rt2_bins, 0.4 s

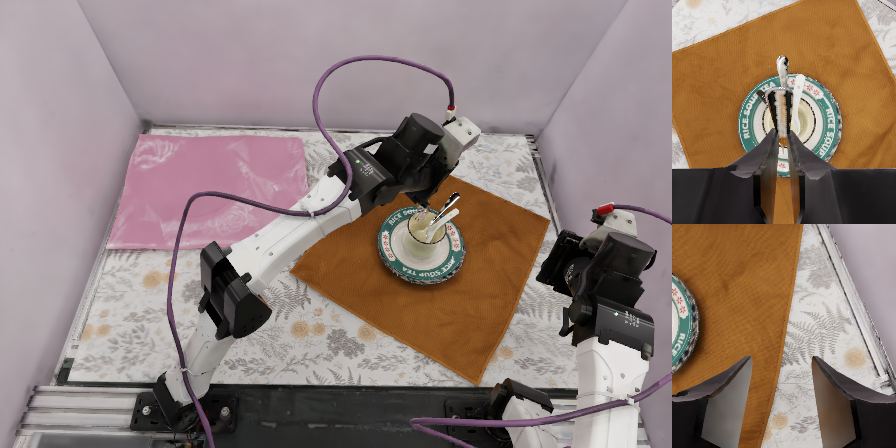R 241 -398 201, 75 -29 -59, -36 -93 0, 49. L 373 -160 264, 51 -66 -55, -79 -61 0, 9. Camera -96 28 878, 52 -1 -85, 2 -100 2

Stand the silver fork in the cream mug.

0 128 128 128 128 128 128 119 132 120 116 128 128 128 255
